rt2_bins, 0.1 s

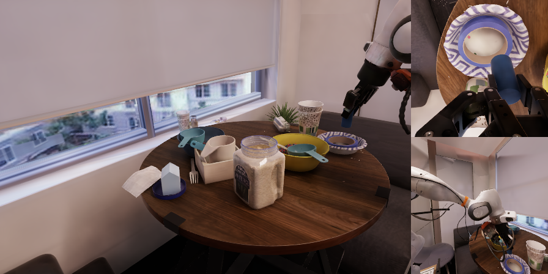R 527 -202 139, 37 -7 -93, 19 98 0, 29. Camera 303 626 393, 68 -63 -38, -70 -71 -7

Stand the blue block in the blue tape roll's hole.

0 128 126 127 128 128 128 255
